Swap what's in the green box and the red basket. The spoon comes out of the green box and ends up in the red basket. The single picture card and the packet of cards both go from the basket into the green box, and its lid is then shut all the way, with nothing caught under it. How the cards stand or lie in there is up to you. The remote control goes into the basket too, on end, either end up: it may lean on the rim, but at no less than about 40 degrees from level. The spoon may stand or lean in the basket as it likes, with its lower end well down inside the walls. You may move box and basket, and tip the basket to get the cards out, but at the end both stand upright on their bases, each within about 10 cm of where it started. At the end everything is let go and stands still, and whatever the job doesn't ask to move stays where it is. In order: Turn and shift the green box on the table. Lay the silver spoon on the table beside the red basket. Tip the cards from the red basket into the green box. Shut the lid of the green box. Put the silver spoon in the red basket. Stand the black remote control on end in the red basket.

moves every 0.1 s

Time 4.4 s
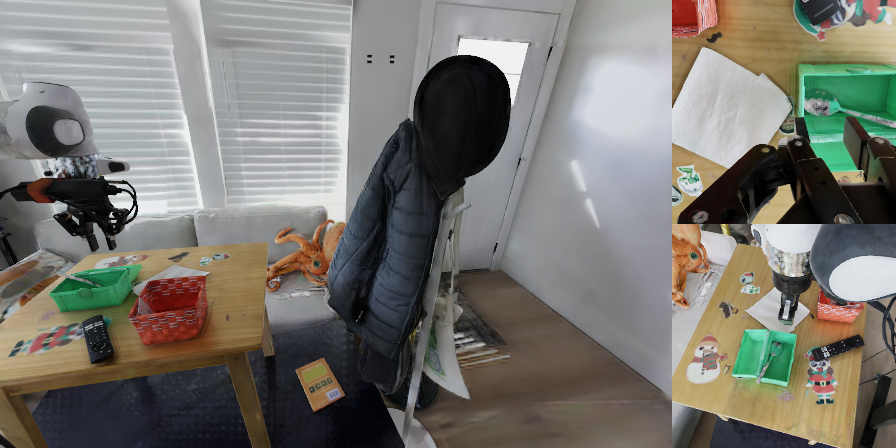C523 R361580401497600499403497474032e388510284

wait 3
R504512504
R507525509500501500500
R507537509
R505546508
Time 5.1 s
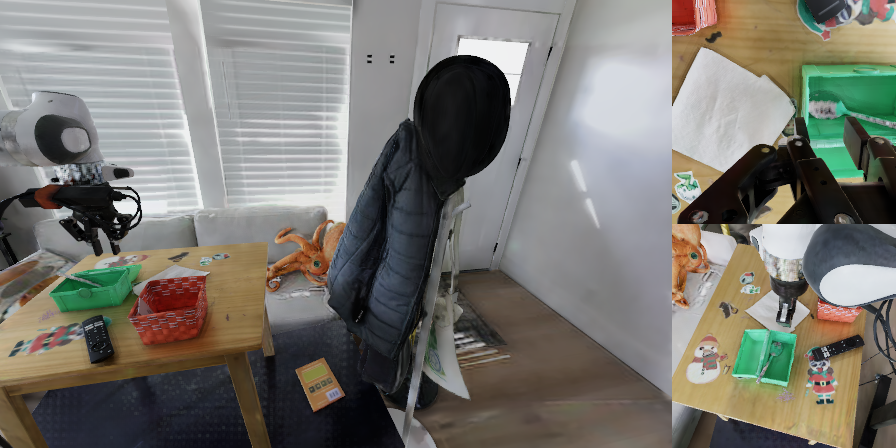C523 R361586402497600498403497475032e388510286

R504547505
R503543502
R503533500
R503526499
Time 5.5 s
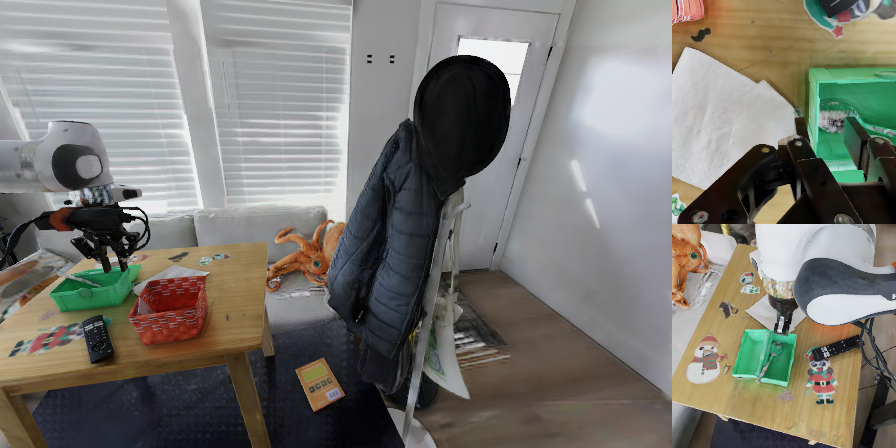C523 R361598403497600497403497475032e388512289

R503521499
R503519499
R503517499
R503516499
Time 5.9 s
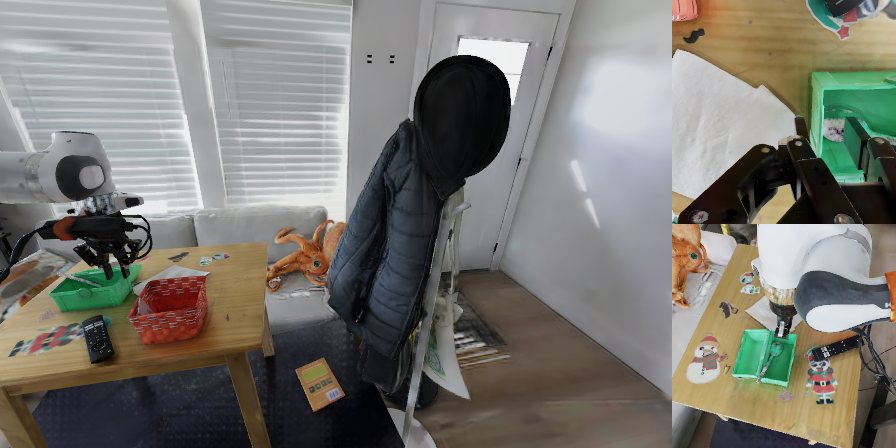C523 R361603403497600497403497475032e387512289

R503512499
R502511499
R502511500
R502512500
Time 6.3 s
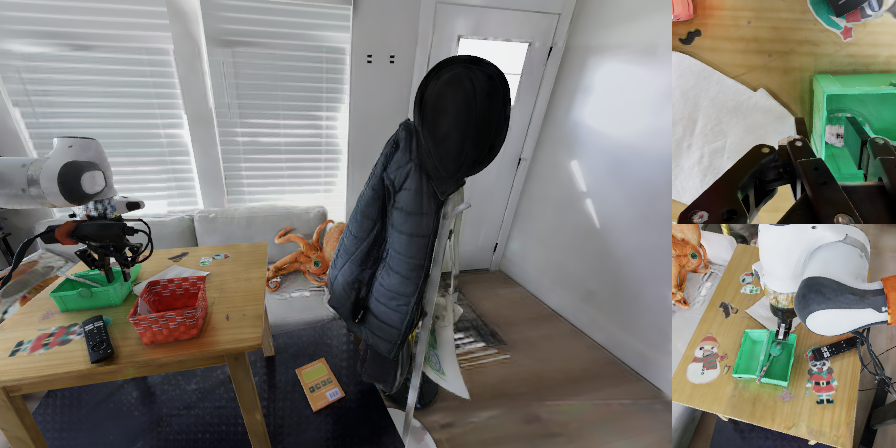C523 R361605403497600497403497475032e387512290

R502512500
R502510500
R502507500
R502505499
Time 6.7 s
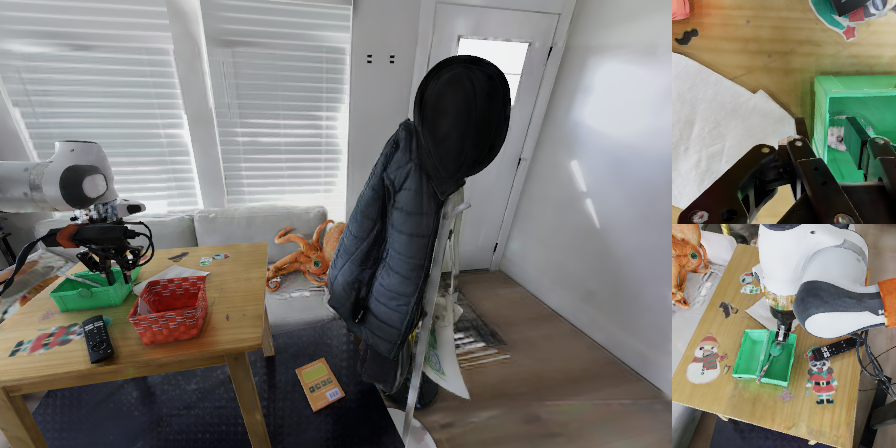C523 R361607403497600497403497475032e387512290

R502504499
R503503498502500501468
R503501497501500500468
R503498497501500500472
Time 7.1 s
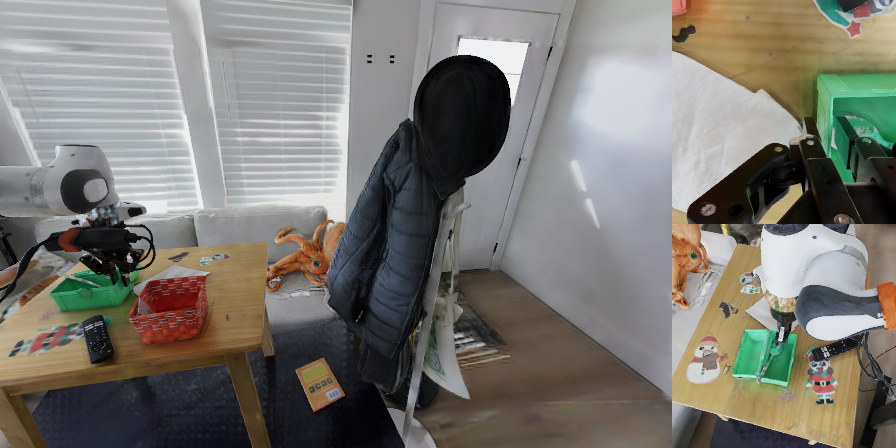C523 R361609403497600499403497475014e387512290

R502497497500500500482
R501496498500500500492
R500497498
R500498499
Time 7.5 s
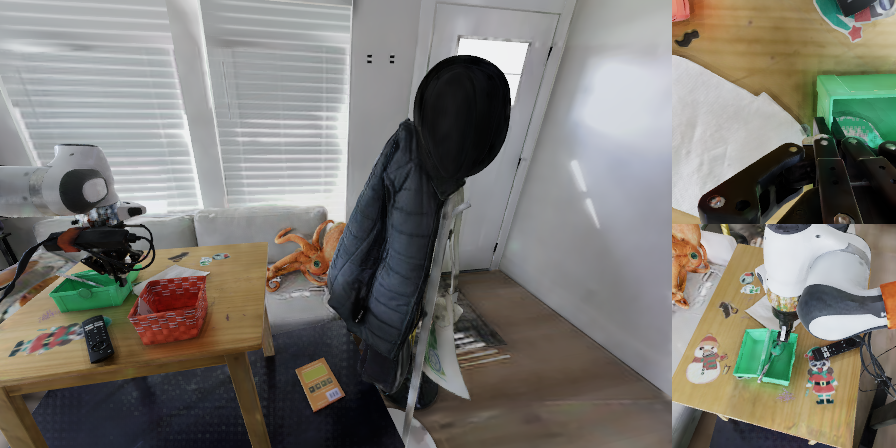C523 R362608403497600499403497476003e388512289

hold
hold
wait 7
R498493499500507500497
R497486498500514500497
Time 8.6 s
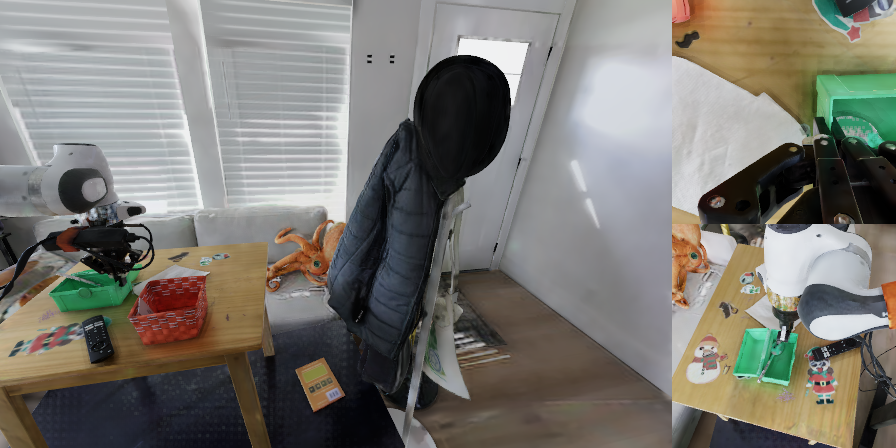C523 R362608403497600499403497478003e388512289

R495486496500521500497
R494487495500524501497
R493491495499526501497
R493495494499527501497
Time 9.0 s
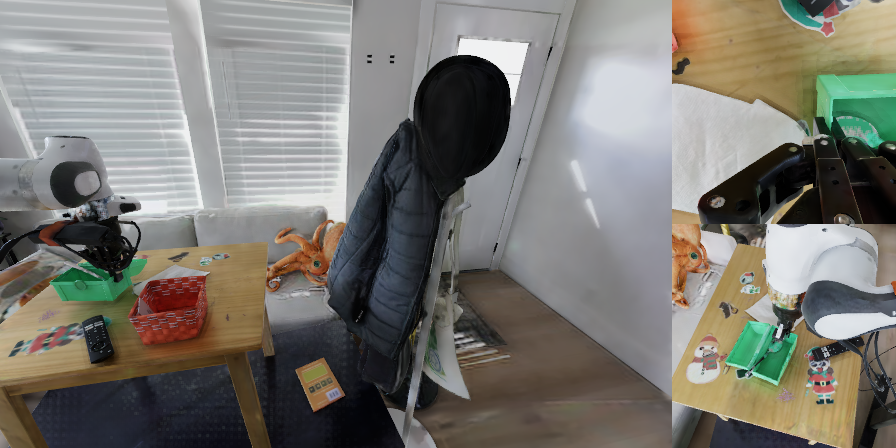C523 R360604402497600501400497500003e388511287

R492498493499527500497
R491499493499527500497
R491500493499527500497
R491500493499527500497
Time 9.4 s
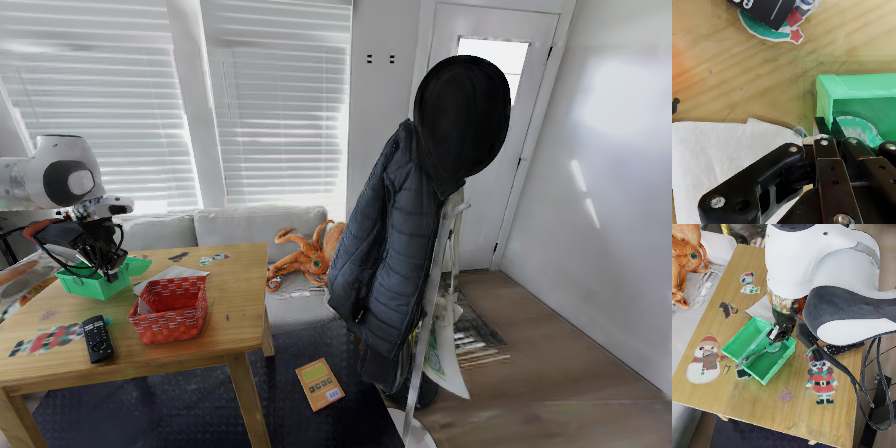C523 R358603401497600501403496526003e387510286

R491501494499527500497
R490502495500527500497
R489503495500527500497
R489504496500526500497
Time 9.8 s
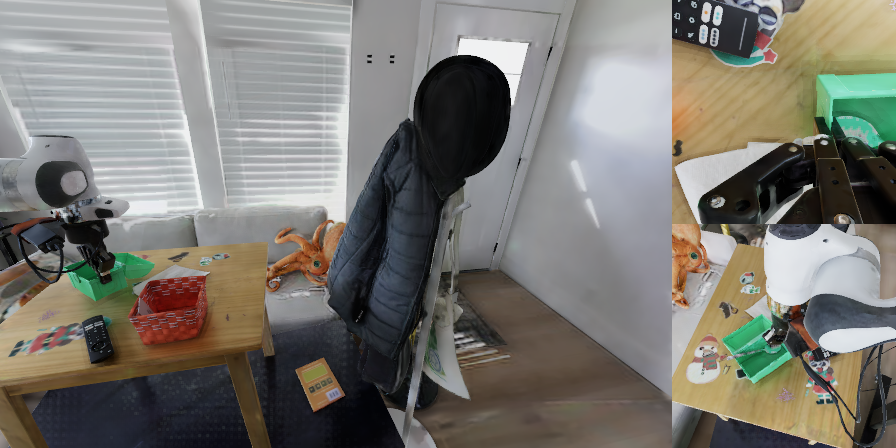C523 R354604399497600501413497550003e386510286

R490505498500524500497
R491506499501522500497
R493506501501518499497
R495508502501514499497
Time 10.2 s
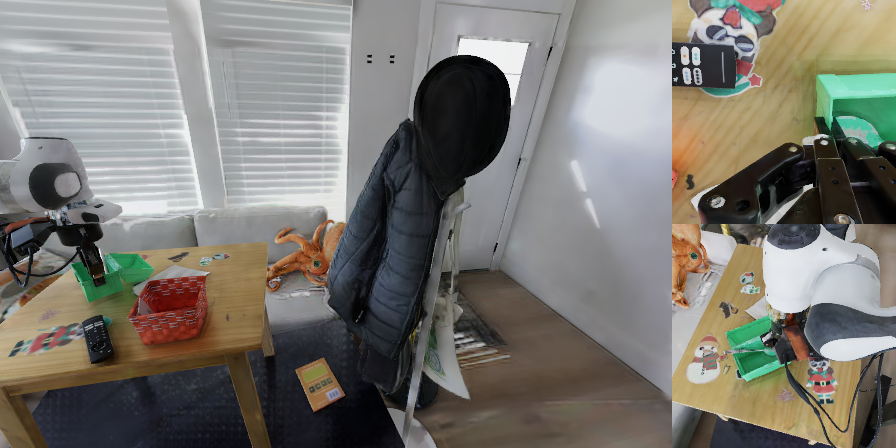C523 R352605398497600501425497566003e386510285

R496510503502511499497
R497512504502509500497
R497511504502507500497
R498509504501505499497
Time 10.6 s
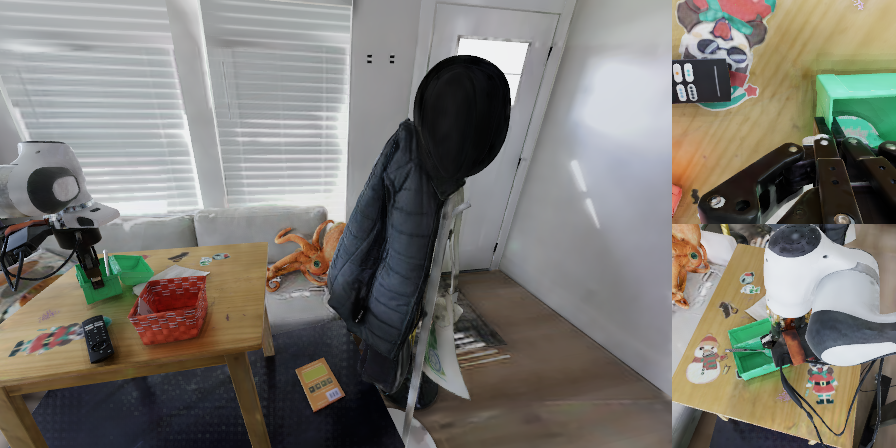C523 R351606398497600501429497571003e385510285

R498506504501504499497
R498505505501503499497
R499505505
R499505505
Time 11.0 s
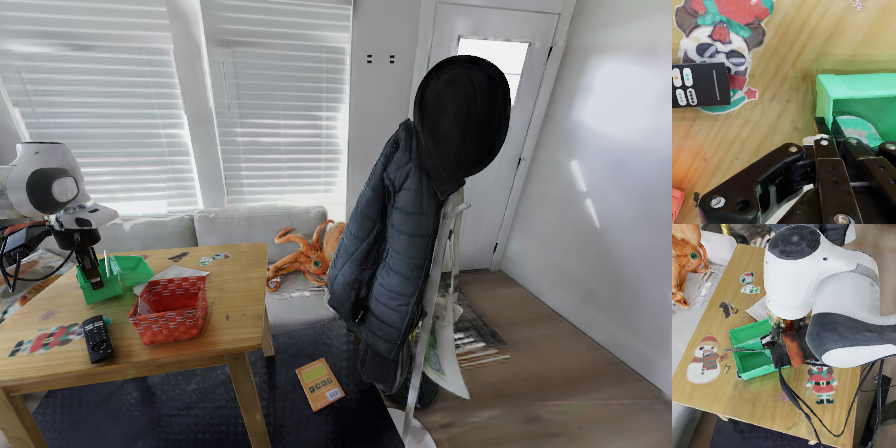C523 R351607398498600502431497572003e385510285

R499505505
R499504504
R499503503
R500501502
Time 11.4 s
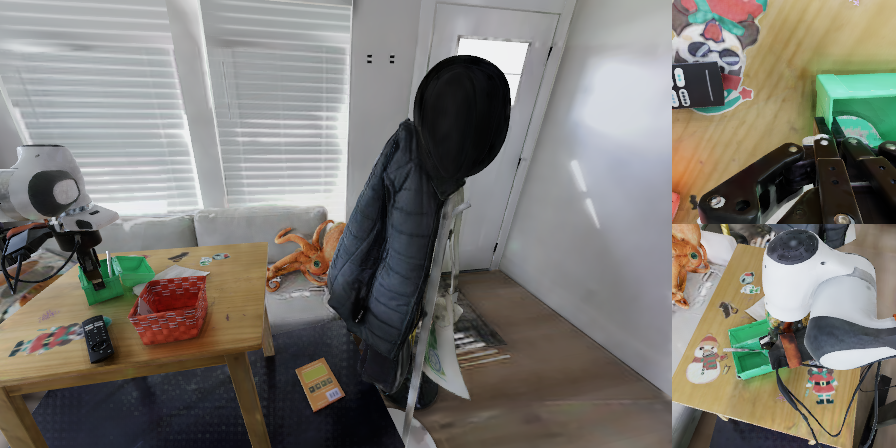C523 R350608399498600502432497573003e385511286

hold
hold
R500499501500500500529
R500499501500500500529
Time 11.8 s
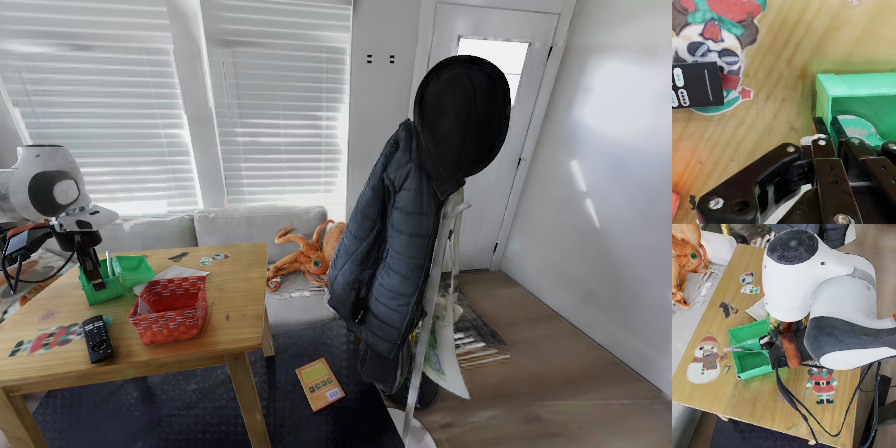C523 R350608399498600502432497573011e385511286

R500499501500500500527
R500499500500500500517
R500500500500500500508
hold
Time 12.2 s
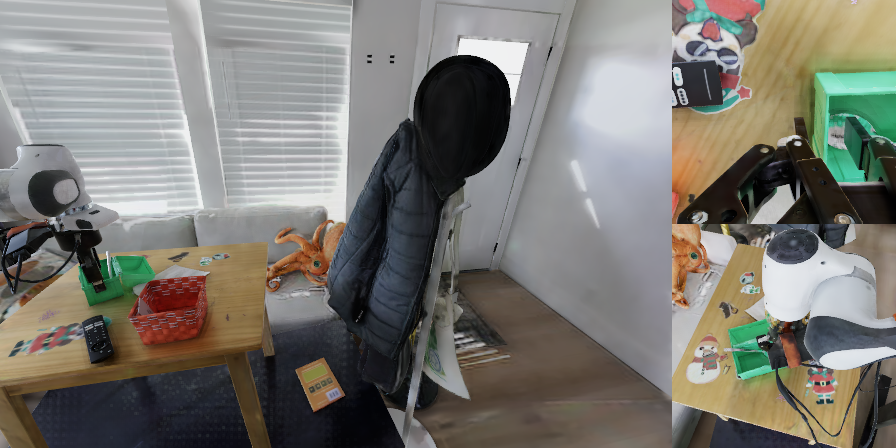C523 R350608399498600503432497573033e385511286

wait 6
R501489499
R501477499
R501465499500499500500
R501457497500497500500
R499461500502491499500
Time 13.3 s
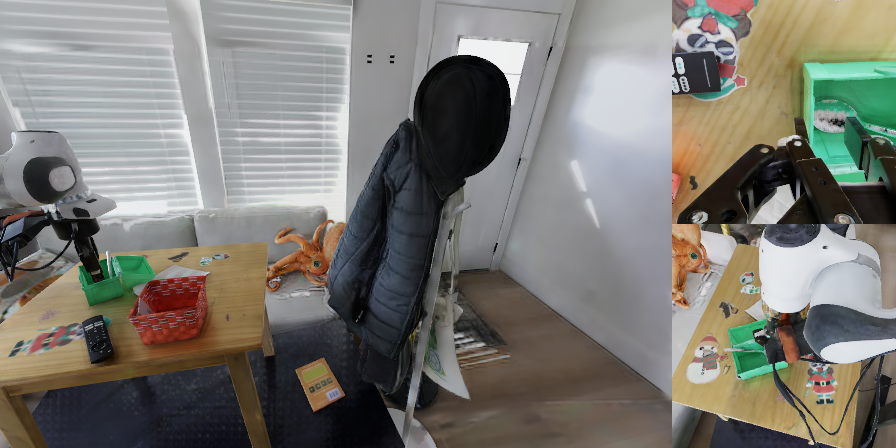C523 R350600401498600505431495572033e385510285

R497468503503485499500
R495478505505479498500
R493485507505476498500
R491488510506474498500
